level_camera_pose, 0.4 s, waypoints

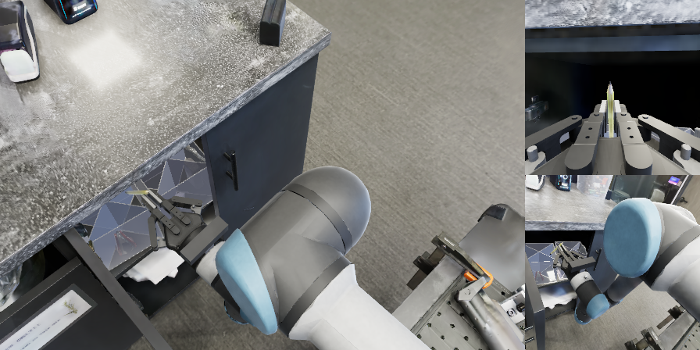R -209 841 435, -73 -11 67, 67 0 74, 7. Camera 714, 0 86 50, 100 0 0
R448710359427489567567500574007

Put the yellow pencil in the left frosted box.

R434722371429529565567500574000
